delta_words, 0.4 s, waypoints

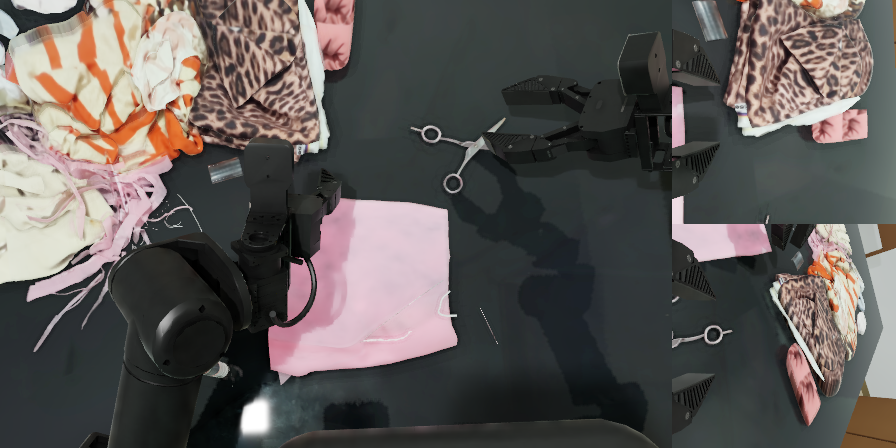R 215 712 358, -75 58 32, 45 10 89, 70. L -49 748 286, 5 74 67, 100 0 -7, 55. Camera 815, 0 96 28, 100 0 0

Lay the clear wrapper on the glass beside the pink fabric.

R right 0 tipaway 0 L left 99 down 2 near 1 tipnear 2 ccw 23 open 20
